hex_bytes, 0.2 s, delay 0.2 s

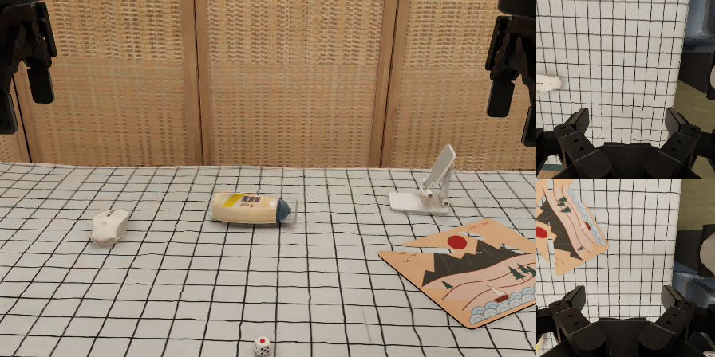R 250 177 490, -2 100 -3, -3 -3 -100, 85. L -249 167 502, -1 100 1, 0 1 -100, 85. Camera 486, 0 44 90, 100 0 0

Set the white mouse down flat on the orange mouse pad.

8008008008008008000078006E38377FB8016A7004
